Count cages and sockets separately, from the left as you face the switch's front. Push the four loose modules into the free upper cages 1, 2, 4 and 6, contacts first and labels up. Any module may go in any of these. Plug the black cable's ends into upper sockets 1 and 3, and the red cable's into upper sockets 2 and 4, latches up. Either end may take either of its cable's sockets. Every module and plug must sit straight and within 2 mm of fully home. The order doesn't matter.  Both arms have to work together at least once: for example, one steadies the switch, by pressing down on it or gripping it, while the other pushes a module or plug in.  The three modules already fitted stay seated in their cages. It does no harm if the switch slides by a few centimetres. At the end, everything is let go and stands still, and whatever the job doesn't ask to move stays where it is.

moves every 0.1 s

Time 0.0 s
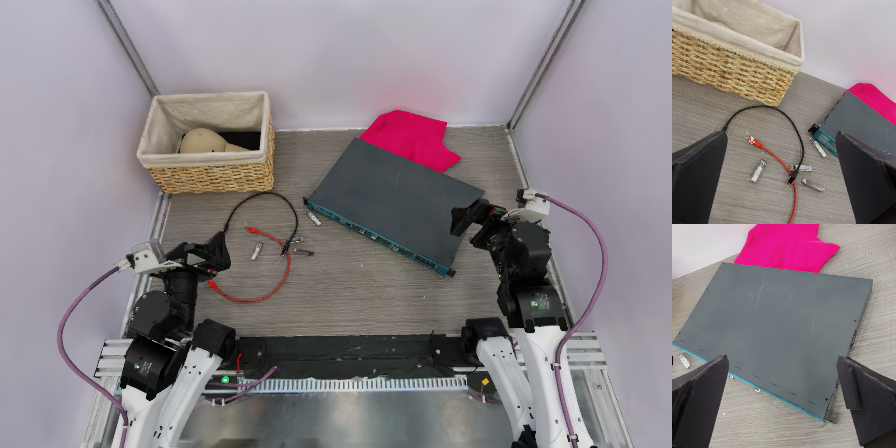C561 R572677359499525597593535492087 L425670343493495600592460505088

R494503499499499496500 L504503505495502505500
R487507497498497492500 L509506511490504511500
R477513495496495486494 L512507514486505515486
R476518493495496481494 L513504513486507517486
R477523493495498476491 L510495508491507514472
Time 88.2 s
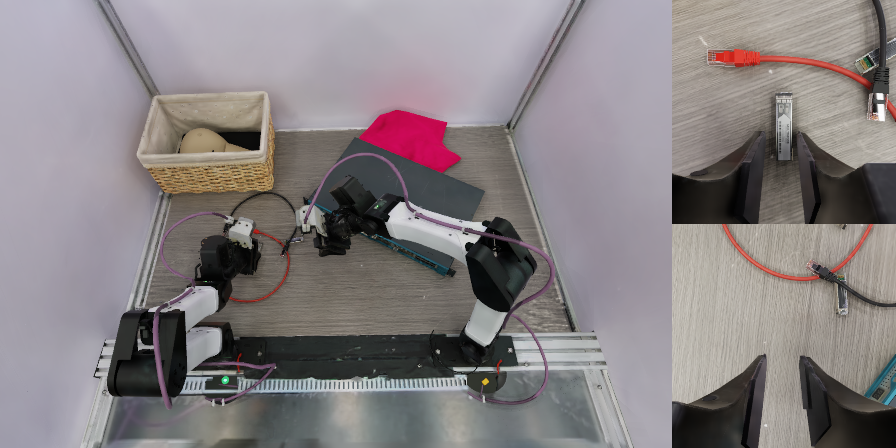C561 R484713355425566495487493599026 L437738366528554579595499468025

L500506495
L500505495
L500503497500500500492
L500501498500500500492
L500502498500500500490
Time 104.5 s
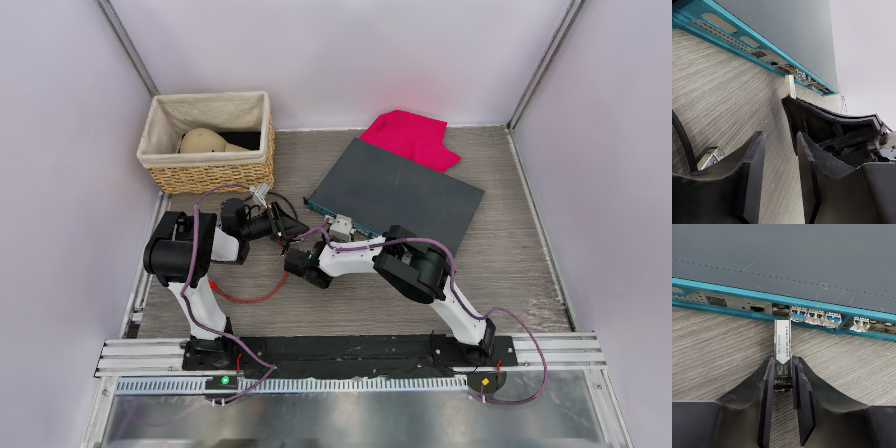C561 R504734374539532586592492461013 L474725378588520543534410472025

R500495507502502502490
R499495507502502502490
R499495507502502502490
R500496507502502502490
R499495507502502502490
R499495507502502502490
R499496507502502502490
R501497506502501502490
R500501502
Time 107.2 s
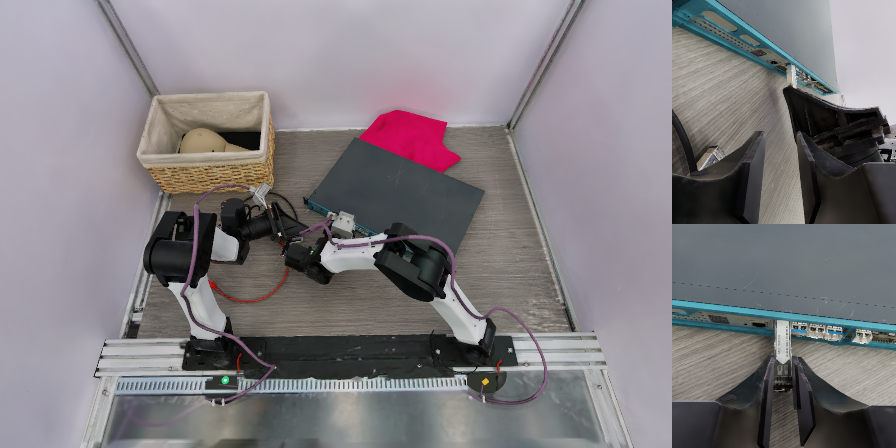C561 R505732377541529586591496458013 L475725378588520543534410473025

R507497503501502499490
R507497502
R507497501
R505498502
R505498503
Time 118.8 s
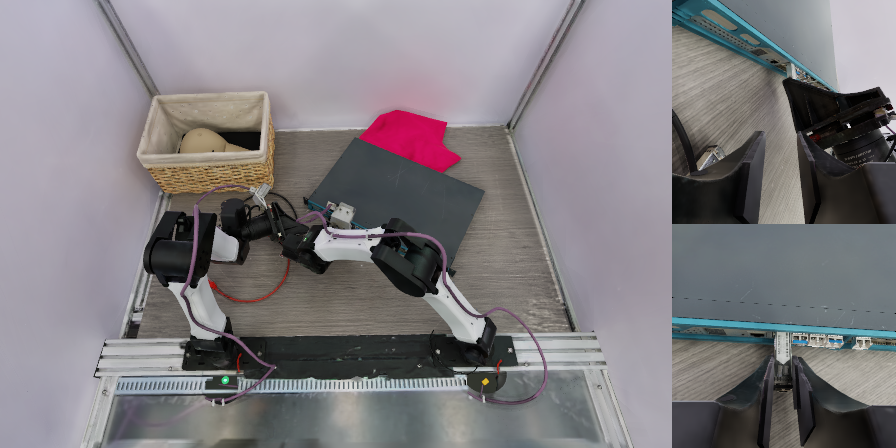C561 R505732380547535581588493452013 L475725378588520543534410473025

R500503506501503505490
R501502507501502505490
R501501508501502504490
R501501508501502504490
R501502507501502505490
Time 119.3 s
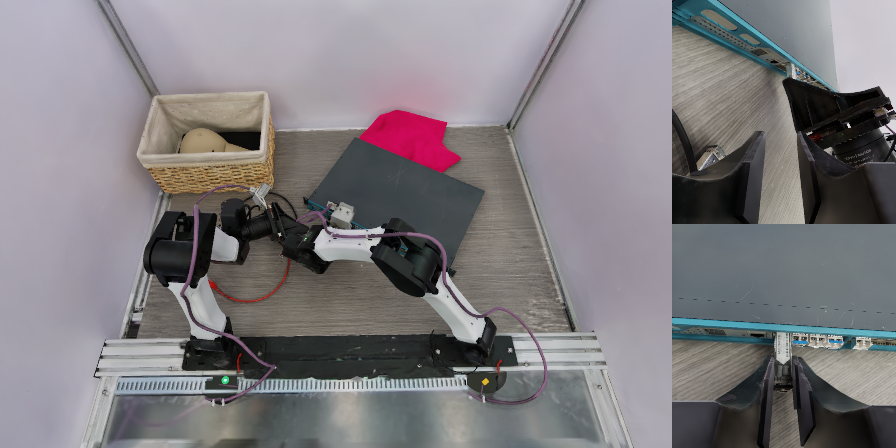C561 R505732380547535581588492452013 L475725378588520543534410473025

R501501507501502505490
R501501507501503505490
R501502507501503505490
R501501507502503505490
R501501507502503505490
R501501507502503505490
R501501507502503505490
R501501507502503505490
R501501507502503505490
R501501507502503505490
R501501507502503505490
R499502504502502505490
R497503500502501505490
R498503501502502505490
R498502502502502505490
R499503503502502505490
R499504504501503505490
R500504504501503505490
R500503506501502505490
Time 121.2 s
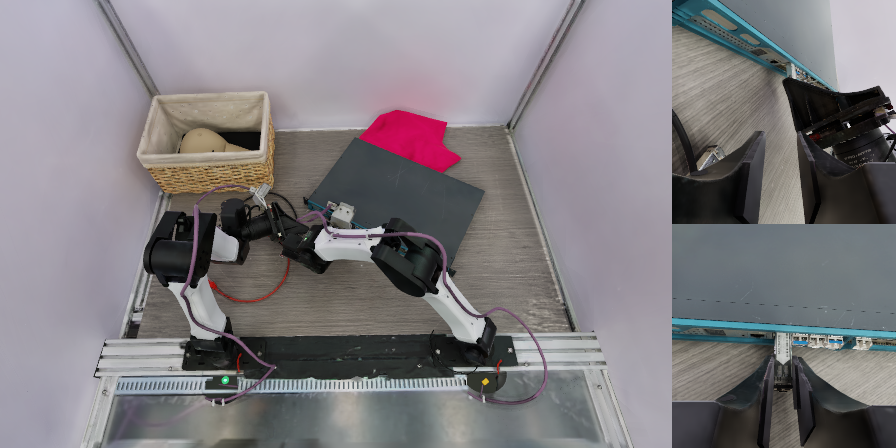C561 R505732380547536581587493452013 L475725378588520543534410473025

R501503507501502505490
R502502508501502505490
R501502508501502505490
R501502507501502505490
R501502507502503505490
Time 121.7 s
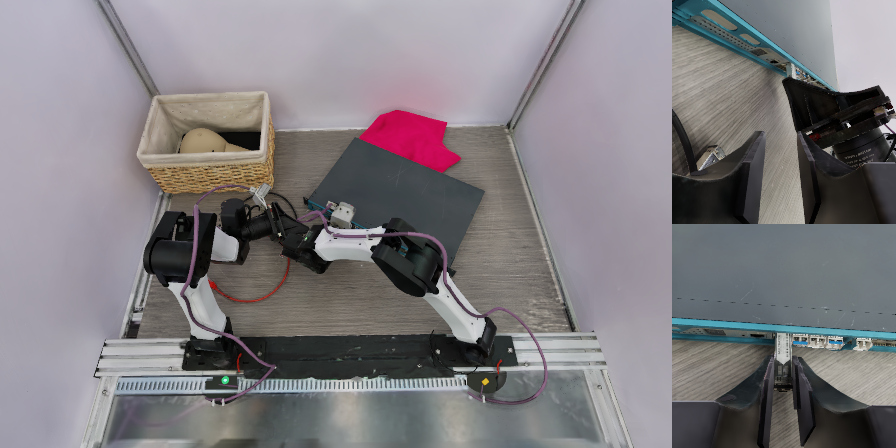C561 R505732380547536581588492452013 L475725378588520543534410473025

R501502507502503505490
R501502507502503505490
R501502507502503505490
R501502507502503505490
R501502507502503505490
R501502507502503505490
R501502507502503505490
R501502507502503505490
R501502507502503505490
R501502507502503505490
R502501504502503505490
R502500501502503505490
R503500502502504505490
R504501503502504504490
R505500504502504503490
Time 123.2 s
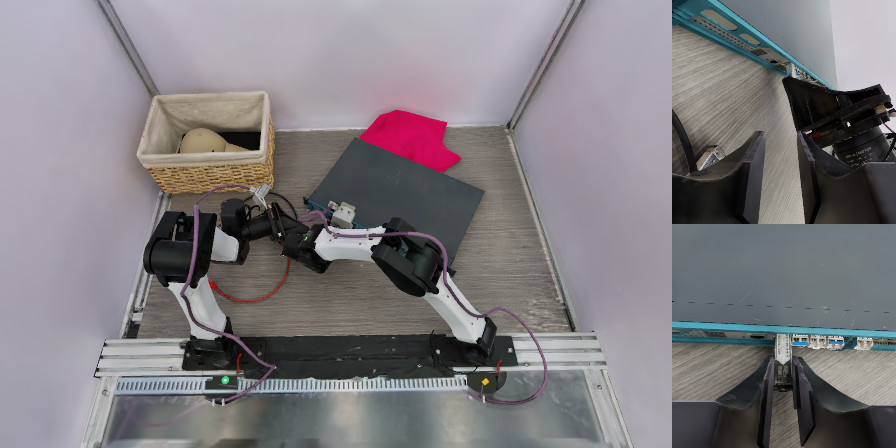C561 R506732380547536581587495451013 L475725378588520543534410473025

R506500505501503502490
R506500506501503502490
R505500507
R505500506
R505500506
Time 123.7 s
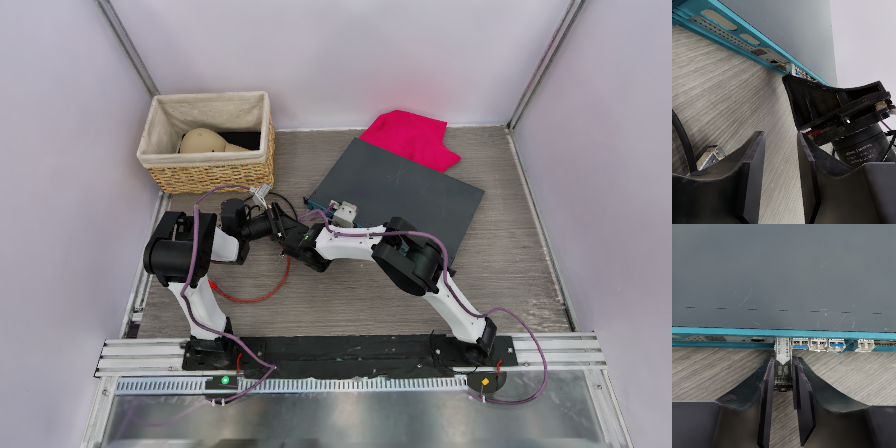C561 R506732381548536580587496450013 L475725378588520543534410473025

R504500505
R504500504
R504500504
R504500504
R503500503
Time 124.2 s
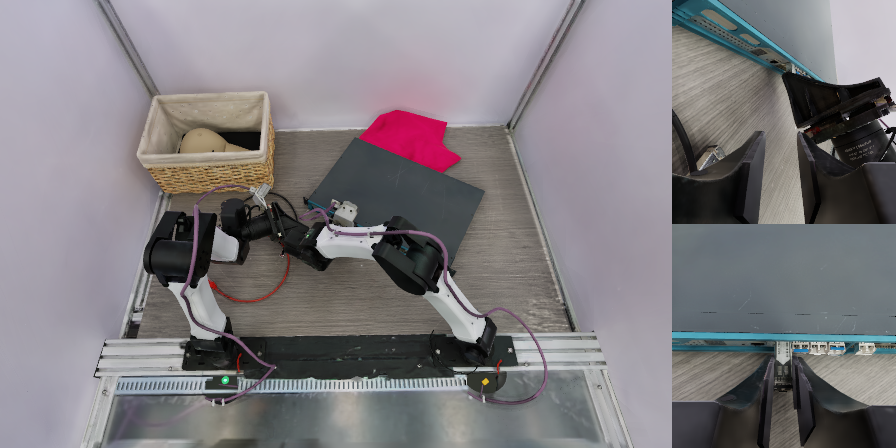C561 R506732381548536580586497449013 L475725378588520543534410473025

R503500502
R502500502
R502500501
hold
hold
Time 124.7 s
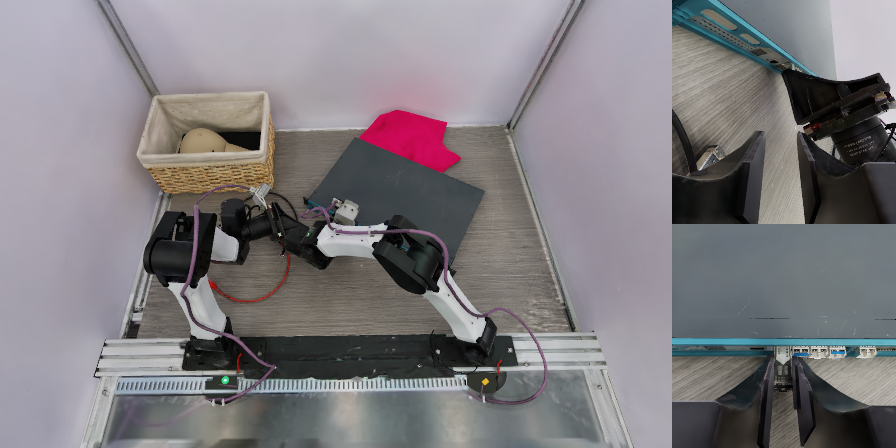C561 R507732382549536580586498449013 L475725378588520543534410473025

hold
R500500500500500500514 L502480508500498502500
R500500500500500500512 L504460516500496504500
R500500500500500500519 L506442526500494506500
R498499501501500501509 L507435534500492508500
R493500497502500502508 L505453535495489510483
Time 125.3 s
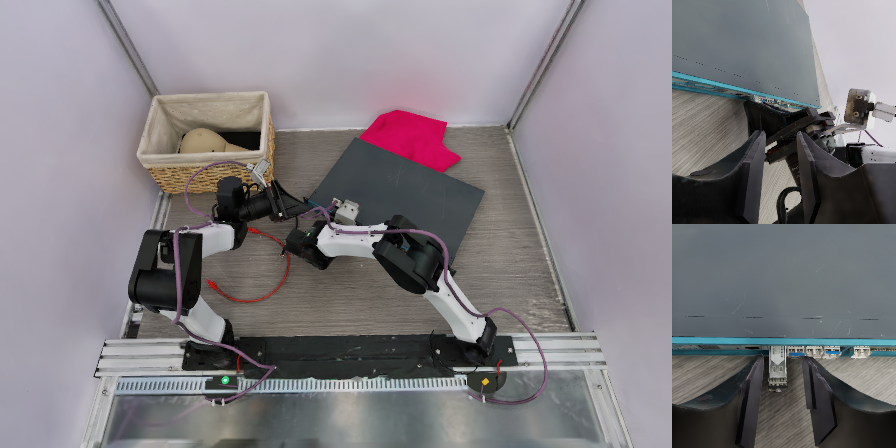C561 R508732382549536579586495449031 L477704385586519547537413467022

R490500491501500503500 L504473533490488511483
R486501486500500505500 L505503540487485514480
R481504480499499508500 L507521548488483516492
R475508475498498511500 L506546549490483516500
R472511470496498513500 L504568546491484515500
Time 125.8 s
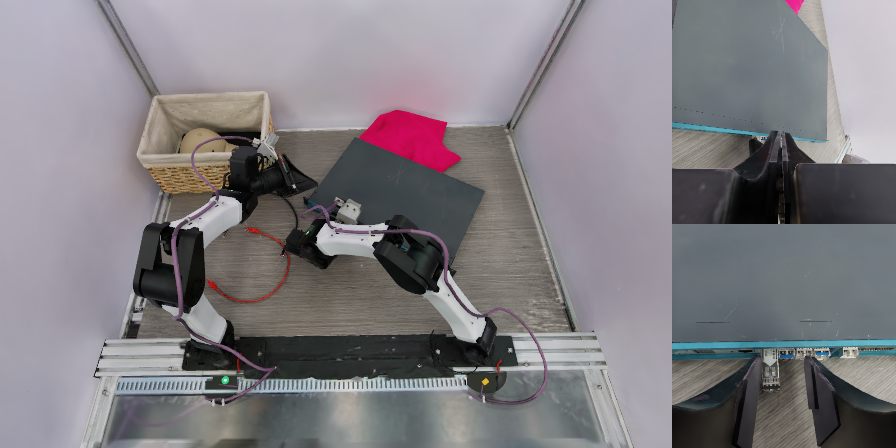C561 R509730381551536578584496446034 L482702399576534555552417479000

R473511471496498512500 L499575537493486513500
R474511472495497511500 L498567534497488511500
R477510477496498510486 L498547529503492507500
R479509480496498509486 L499532524506494504500
R480509481495498508470 L499519519507496502500
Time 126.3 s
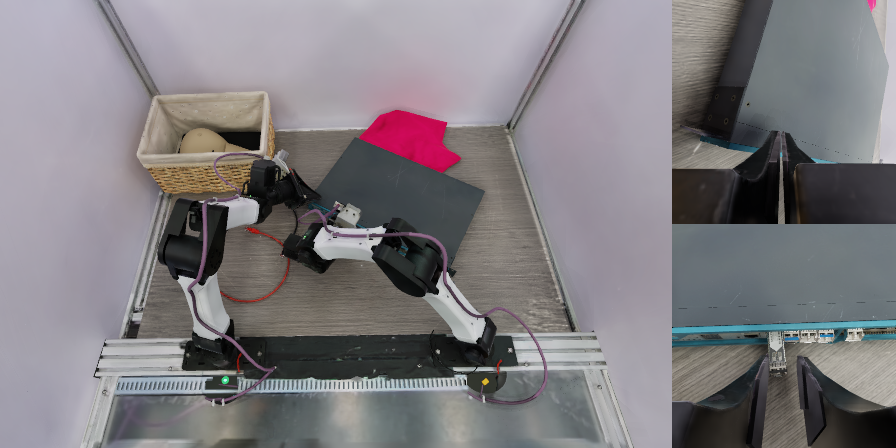C561 R506731379549538578584502446018 L482725405566547558562422492000

R483509480494497506478 L499513514506497501500
R486509480493497503487 L499512510504498501500
R487509481493497503487 L498514507503498502500
R489509483493497503487 L498516506502498502500
R490509485493497503490 L497518505
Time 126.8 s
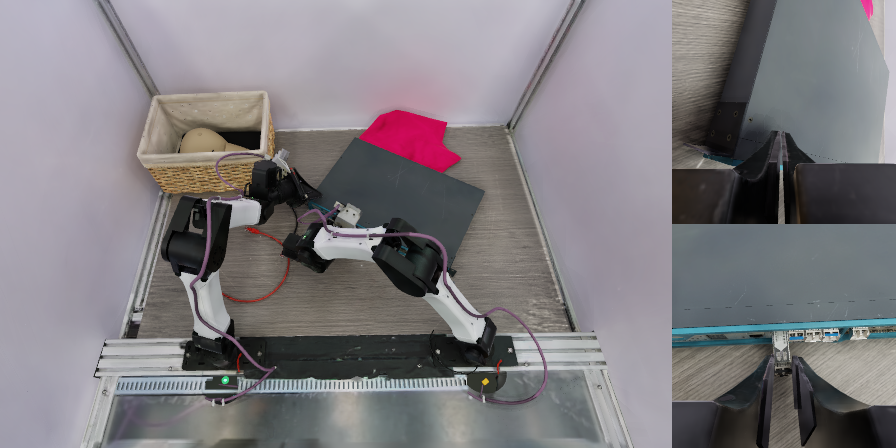C561 R506731379549538578584503446014 L483726408566544561562422489000

R489509484493497503490 L497517504
R489509484493497503490 L497517503
R489509484493497503490 L496516503
R490509484493497503490 L496515502
R489509484493497503490 L496515502
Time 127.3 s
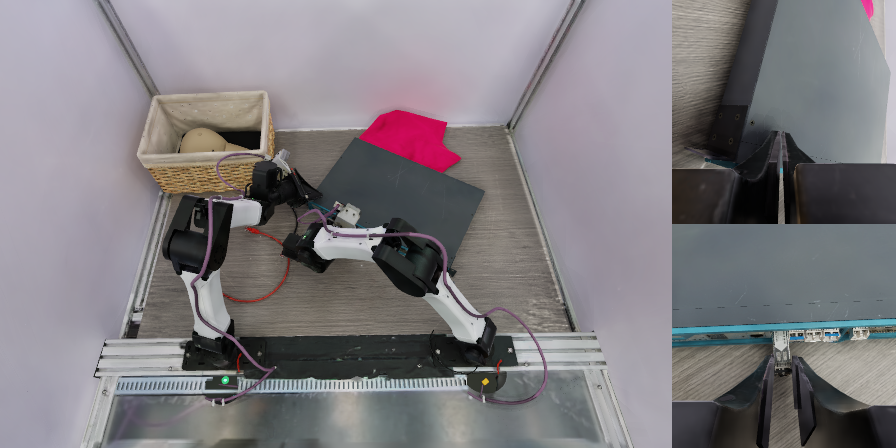C561 R506731379549538579584503446013 L483727408566543561562422488000

R490509485493497503490 L496515502
R491509486494498503490 L497513502
R494508489495499503490 L497509502
R500506498498501502490 L497507501
R503501507502502502490 L497507500
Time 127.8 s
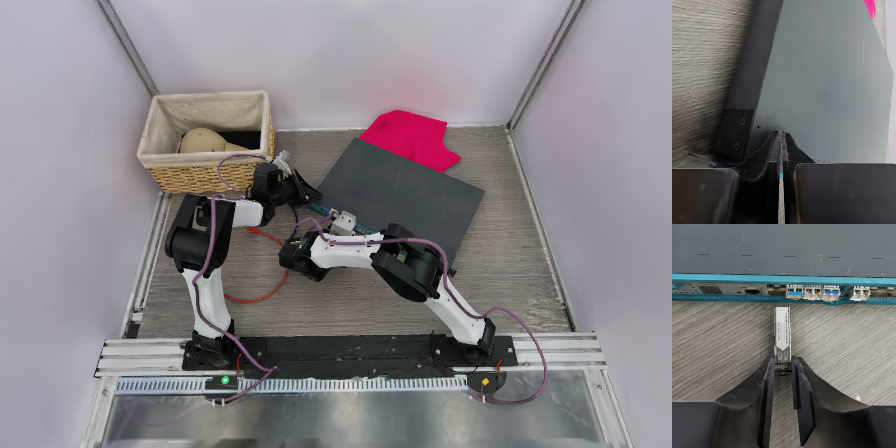C561 R502734371545547576587499450013 L483728409566542562562423487000

R502496511505502502490 L497507499
R500494512506502502490 L497507498497499501500
R498494510506501502490 L498507498497499501500
R496494508505500502490 L498507498
R494494506505500502490 L498507498
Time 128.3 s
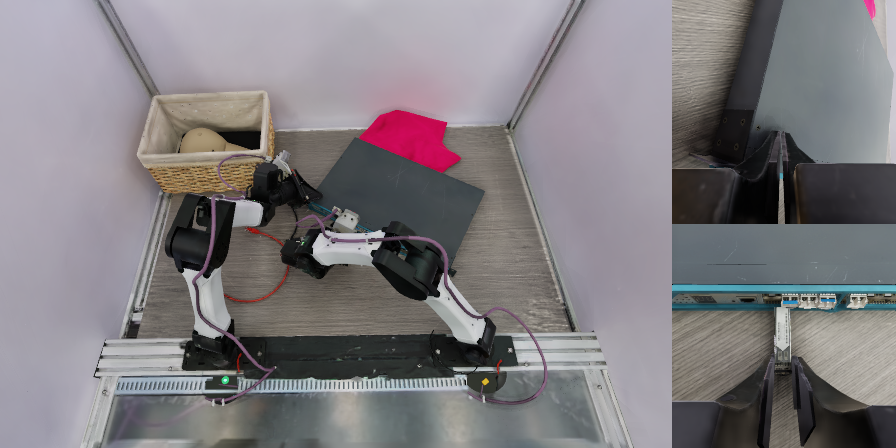C561 R504734373546546576586499449013 L483728409566542562562423487000

R495495505505500502490 L498506498
R496496504504500501490 L499506498
R497497503 L499506498
R497498501 L498506498
R498499501 L498506498
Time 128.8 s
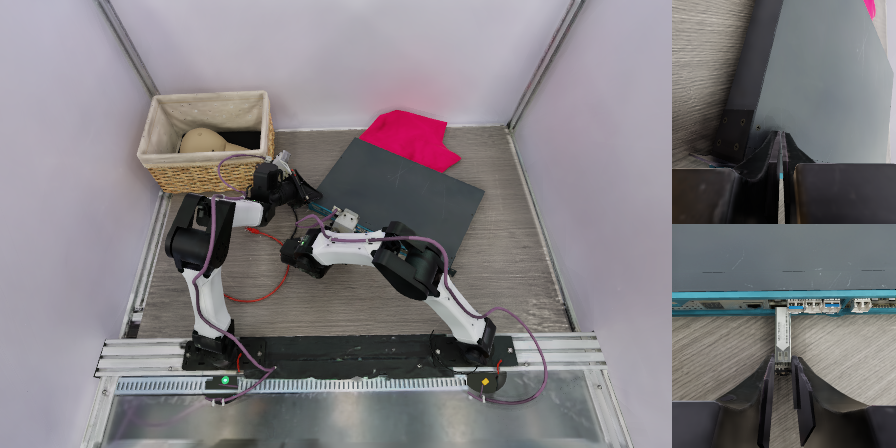C561 R503733374546544577586502448013 L483728409566542562562423487000

R498499501 L499506498
L499506498
L499506498
L498506498
L499506498
L498506498
L499506498
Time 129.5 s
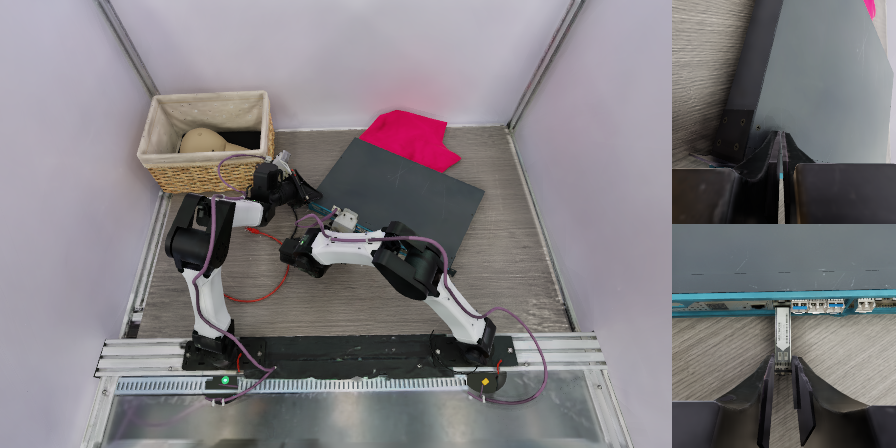C561 R502733375545544578586503448013 L483728409566542562562423487000

L498506498
R503504498 L499506498
R503506496497500499490 L498506498
R503506496497500499490 L499506498
R501502496497497496490 L498506498
R500499496498495493490 L498506498
R501499496498495493490 L498506498
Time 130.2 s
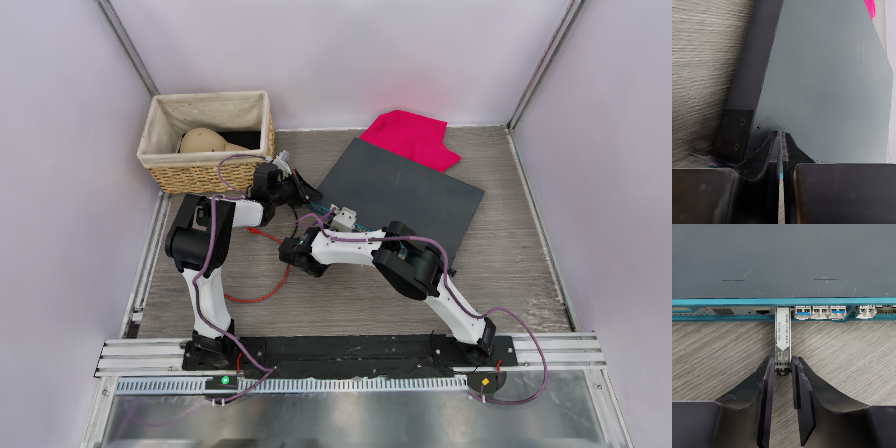C561 R502732375545542579586502449013 L483728409566542562562423487000

R502498497499497494490 L499506498
R502499498500498496490 L499506498
R502499498500498497490 L498506498
R502499498500499497490 L498506498
R502500498500499497490 L498506498
R502500499500499497490 L499506498
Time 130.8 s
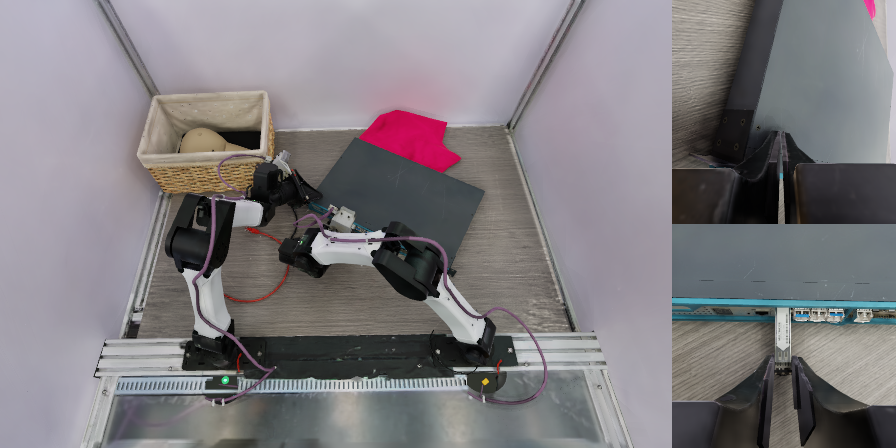C561 R502731375545541579587500451013 L483728409566542562562423487000

R502500498 L499506498
R502501499 L499506498
R502501499 L498506498
R501501499 L498506498
L498506498
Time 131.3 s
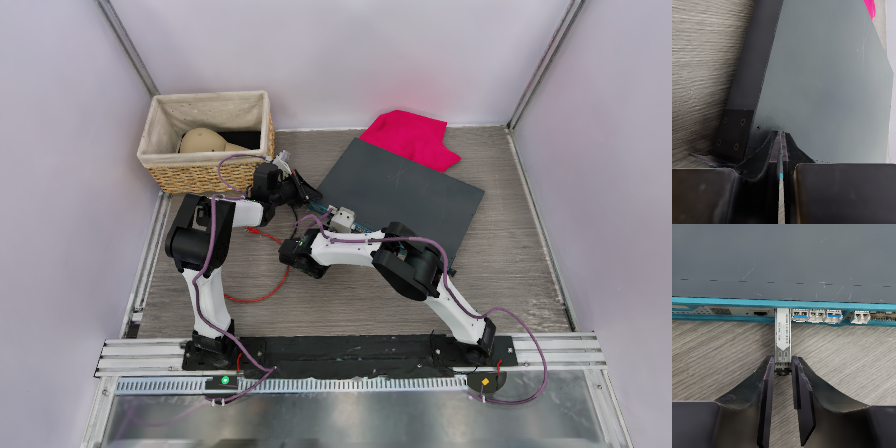C561 R503731375545540580587498451013 L483728409566542562562423487000

L499506498
L499506498
L499506498
L498506498
L498506498
R500500500 L498506498
R500499501501500500490 L499506498
R501499501 L499506498
R502498501 L499506498
R502498502501501499490 L498506498
R503498502 L498506498
R504498503 L498506498
R505498503 L499506498
R506498504501502500490 L499506498
R506498504 L499506498
R506498503 L498506498
R506498502 L498506498
R505498503 L498506498
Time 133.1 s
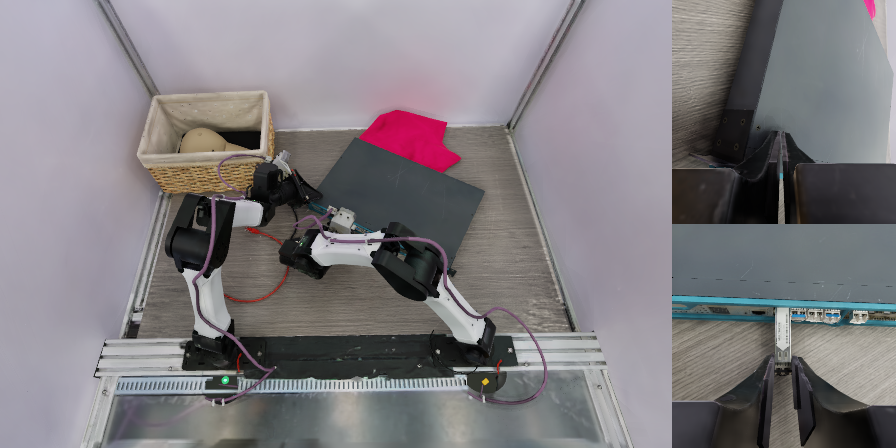C561 R503731375545540580587498452013 L483728409566542562562423487000

R504499504 L498506498
R502499505500501500490 L498506498
R501500505 L499506498
R500500506 L499506498
R499499507500500501490 L499506498
R500500507 L498506498
R501500507500501501490 L498506498
R501500506 L498506498
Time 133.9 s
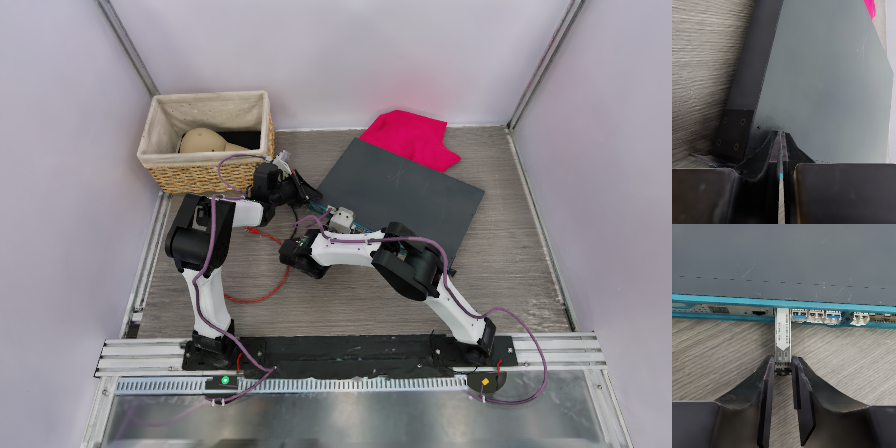C561 R503731375545540580588496452013 L483728409566542562562423487000

R501500506500502502490 L499506498
R501500506500502502490 L499506498
R501499506500502502490 L499506498
R501499506500502502490 L498506498
R501499505500502502490 L498506498
R501500505 L498506498
R500500504 L499506498
R500500503 L499506498
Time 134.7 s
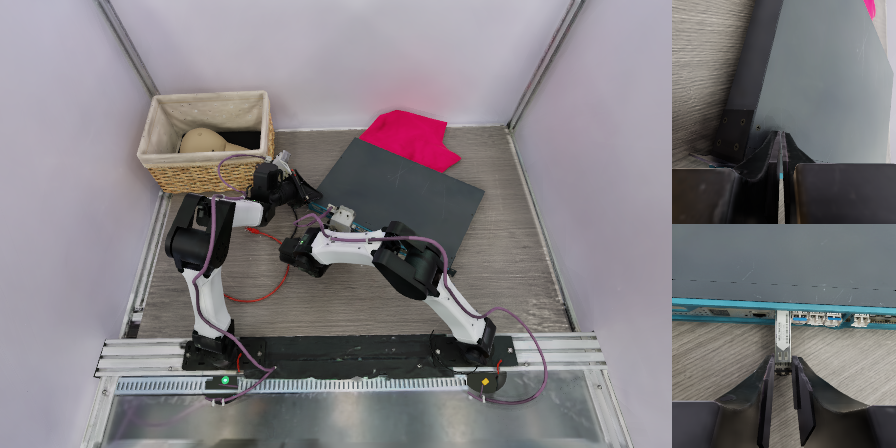C561 R503731375546541579587496452013 L483728409566542562562423487000

R500500503 L499506498
R500500502 L498506498
L498506498
L498506498
L499506498
L499506498
L499506498
L498506498
L498506498
R500500500 L498506498
R501500501501501501490 L499506498
R502500502 L499506498
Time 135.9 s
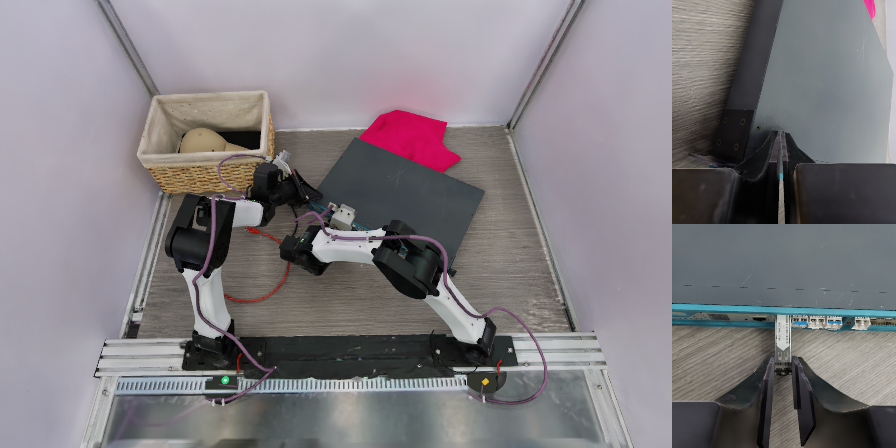C561 R503731376546541579587497451013 L483728409566542562562423487000

R503500503 L498506498
R504500504500502501490 L498506499
R505500505 L498506498
R506500507499501501490 L499506498
R506500508498501502490 L499506498
R507499509497501502490 L498506498
R509499510497501502490 L498506498
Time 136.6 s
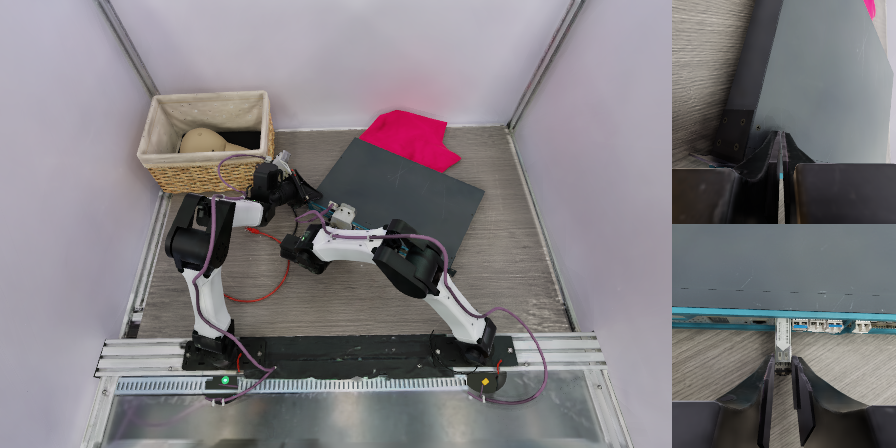C561 R504731377546541578587496451013 L483728409566542562562423487000

R508499510497501503490 L498506498
R508499509498501503490 L499506498
R507499508499501503490 L499506498
R507499508499502503490 L499506498
R506499507499502502490 L498506498
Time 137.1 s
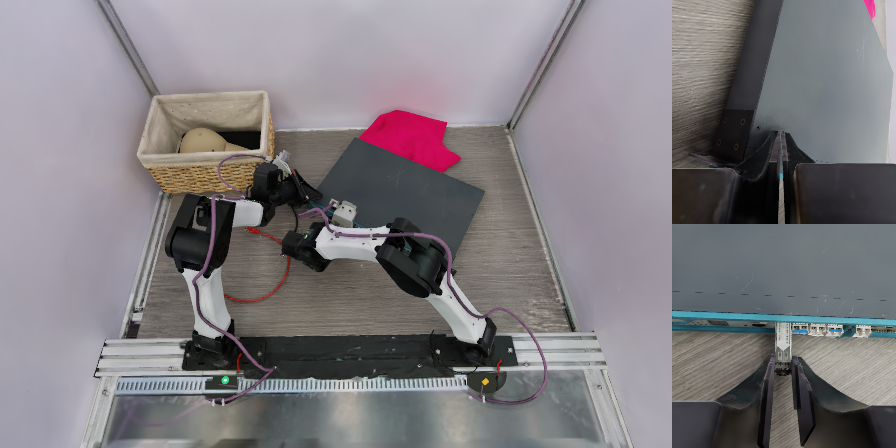C561 R504731378546543578587496451013 L483728409566542562562423487000

R506499507 L498506498
R506499506 L498506498
R506499506 L499506498
R505499505 L499506498
R505499505 L499506498
R505499504 L498506498
R505499504 L498506498
R505499504 L498506498
R505499503 L499506498
R505499503 L499506498
R504499503 L499506498
R504499502 L498506498
R504499502 L498506498
R504499502 L498506498
R504499502 L499506498
R504499502 L499506498
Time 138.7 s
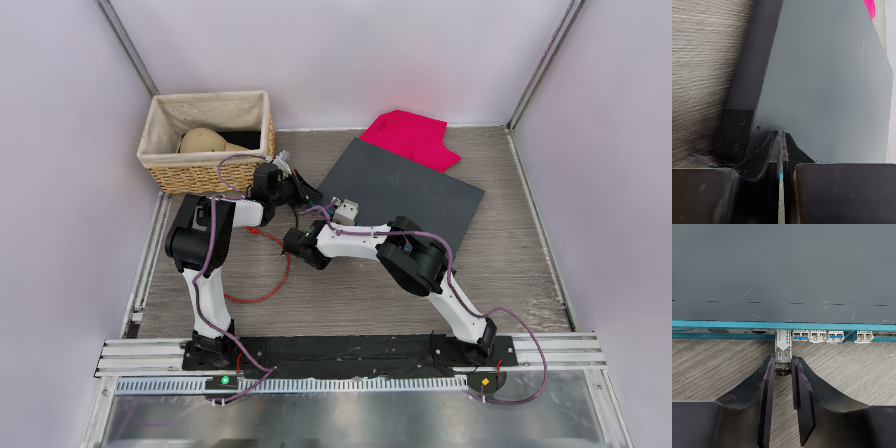C561 R505731379546543578587497450013 L483728409566542562562423487000

R504499501 L499506498
R503499501 L498506498
R503499501 L498506498
R503499501 L499506498
R503499501 L499506498
R503499501 L499506498
R503499500 L498506498
R503499500 L498506498
R503499500 L498506498
R503499500 L499506498
R503499500 L499506498
R501500500499500501514 L499506498
R499500500500500500512 L498506498
R499500499500500500521 L498506498
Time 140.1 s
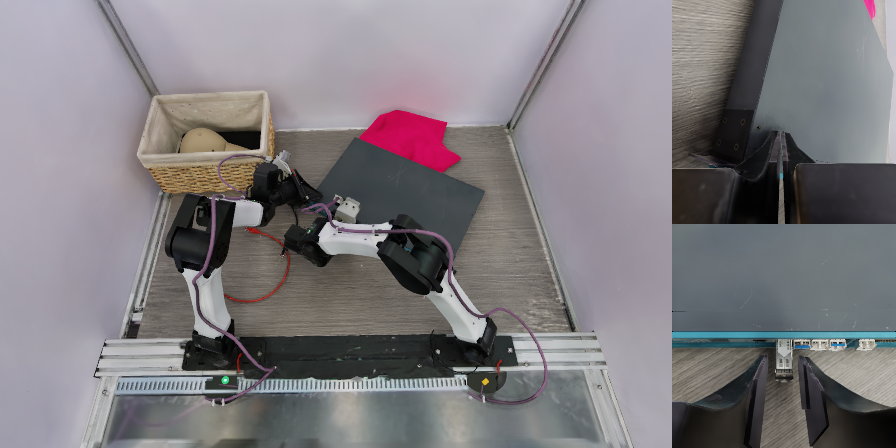C561 R506731381547543577586499448025 L483728409566542562562423487000

R497500496499499499510 L498506498
R494499493499498499507 L499506498
R494498493 L499506498
R494498493 L499506498
R494497493 L498506498
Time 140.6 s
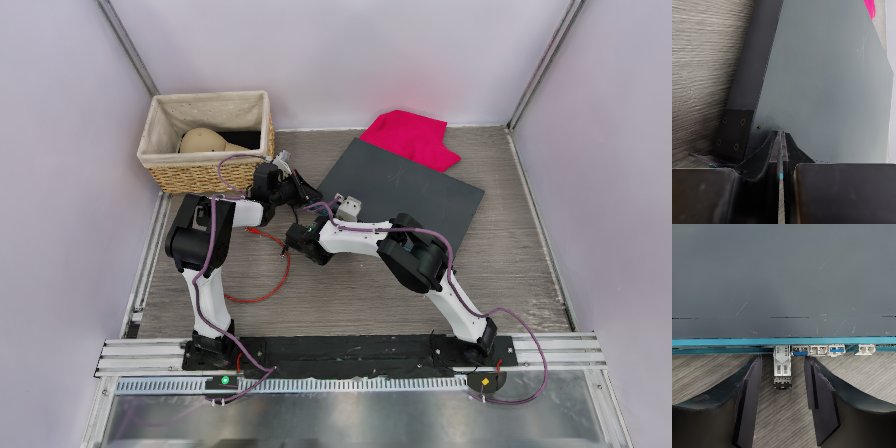C561 R507732382548543577585498448034 L483728409566542562562423487000

R493498490 L498506498
R490498486 L498506498
R489501482500499501505 L499506498
R491505481500500502505 L499506498
R493508480500501503500 L499506498
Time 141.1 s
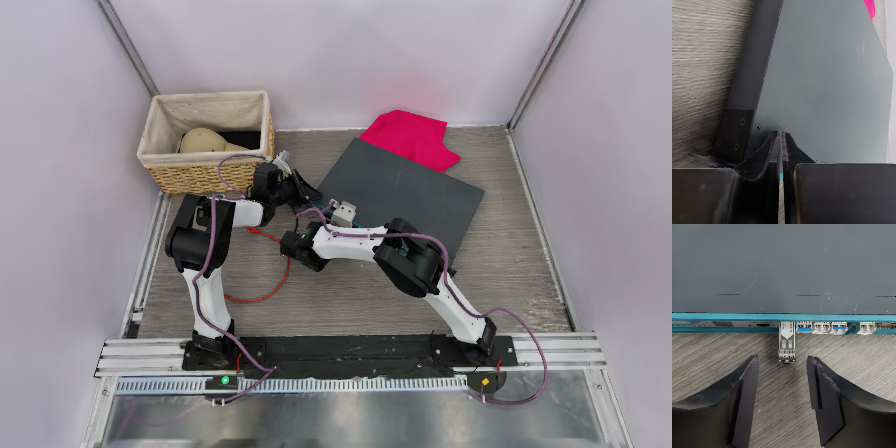C561 R503731377546542578586499449038 L483728409566542562562423487000

R493509481500502505500 L499506498
R495507485500502504500 L498506498
R497505490499501503500 L498506498
R499504494499501502500 L498506498
R500503496 L499506498
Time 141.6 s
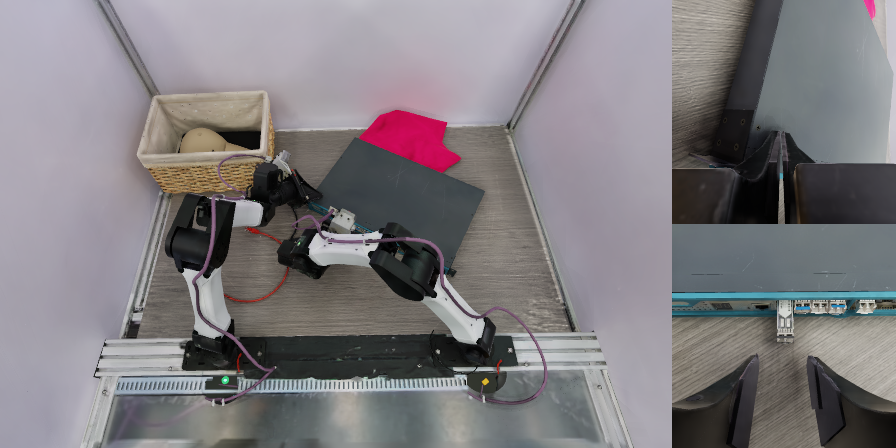C561 R502732374546542578586502449038 L483728409566542562562423487000

R500503495 L499506498
R500503495 L498506498
R500503496 L498506498
R500503496 L498506498
R500503496 L499506498
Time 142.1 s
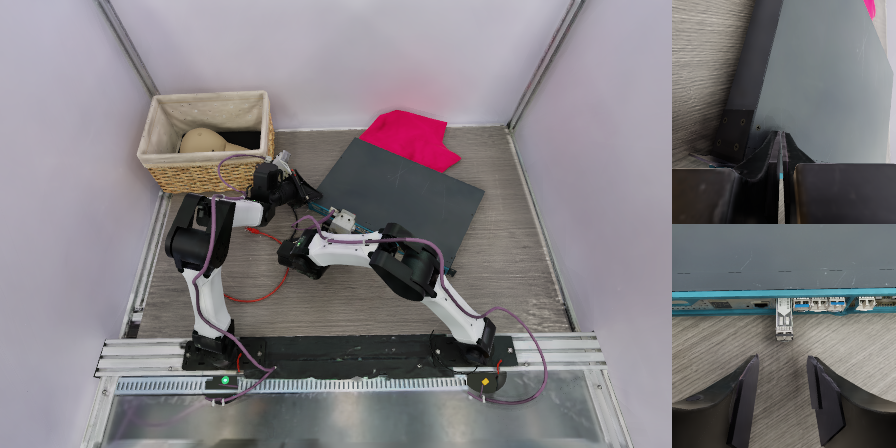C561 R502733374546543578586503448038 L483728409566542562562423487000

R500502497 L499506498
R500502498 L499506498
L498506498
L498506498
L498506498
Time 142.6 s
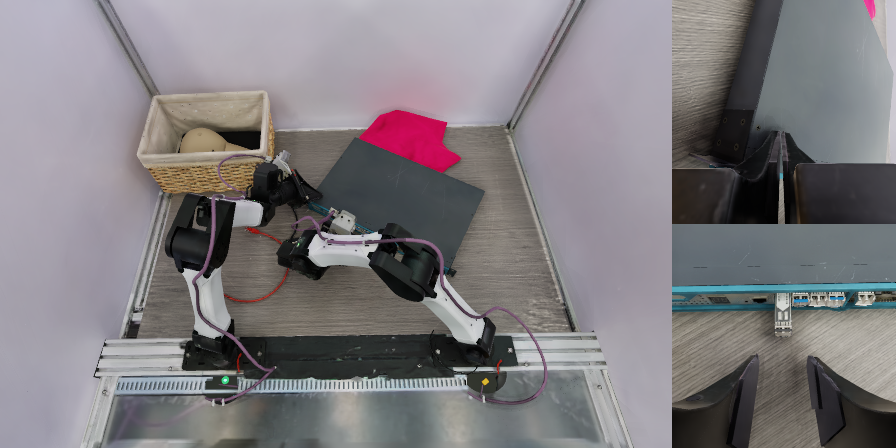C561 R501733373546544577586502448038 L483728409566542562562423487000

R501500501500500500482 L499506498
R501500500500500500482 L499506498
R501500500500500500487 L499506498
L498506498
L498506498
L498506498
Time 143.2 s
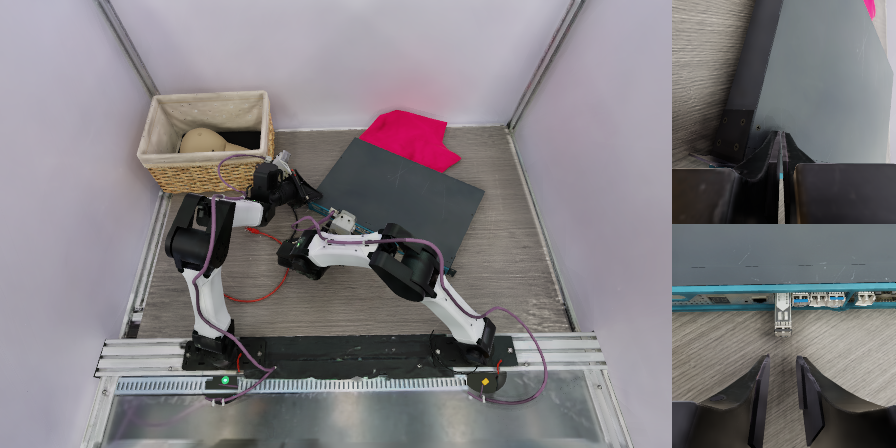C561 R501733373546544577586502448021 L483728409566542562562423487000

R501500501500500500480 L499506498
R501500501500500500480 L499506498
R501500502500500500489 L499506498
R501499503 L498506498
R502499505 L498506498
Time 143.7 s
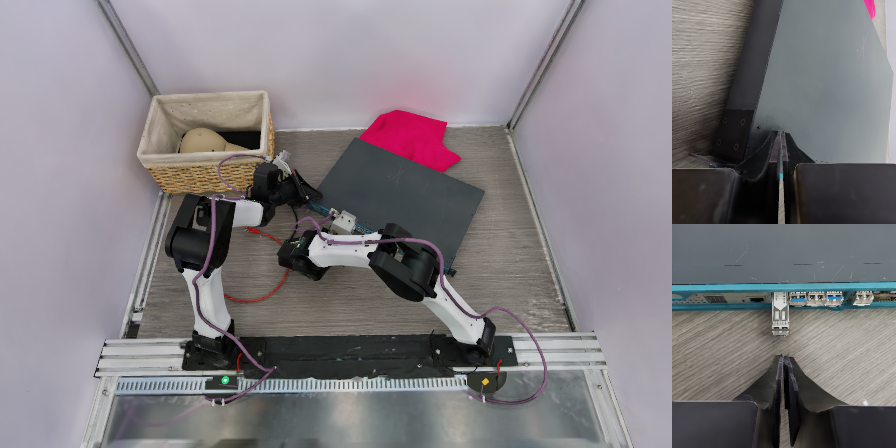C561 R502734373546544577586502448000 L483728409566542562562423487000

R502499507 L498506498
R501498506 L499506498
R500496505 L499506498
R499495505 L499506498
R499495504 L498506498
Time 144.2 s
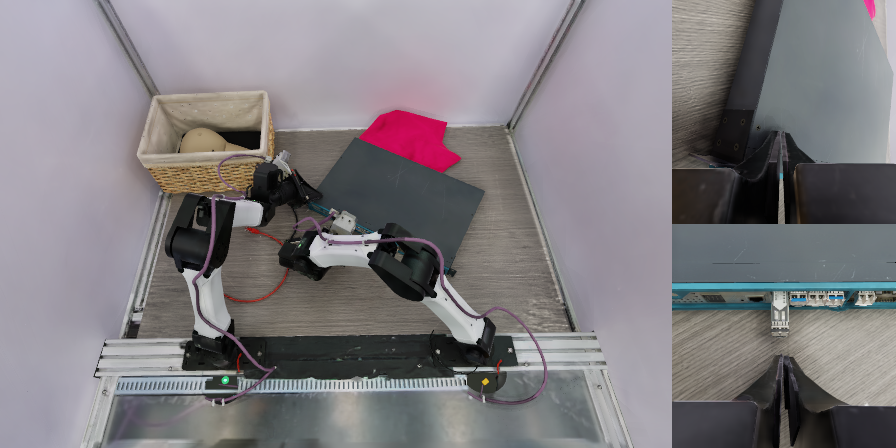C561 R502734373546544577586501449000 L483728409566542562562423487000

R500495504 L498506498
R500495504 L498506498
R500495504 L499506498
R500495503 L499506498
R499495502 L499506498
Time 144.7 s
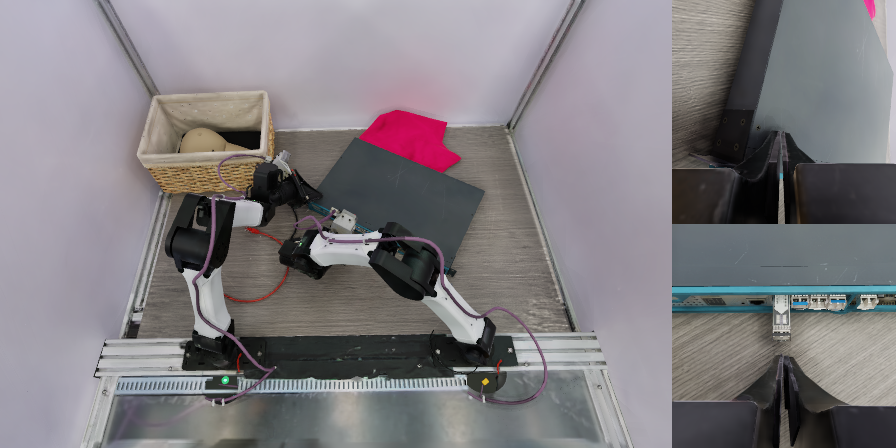C561 R502735374546544577586501449000 L483728409566542562562423487000

R499495501 L498506498
R499495500 L498506498
R499495500 L498506498
R499495500 L499506498
R499497500 L499506498
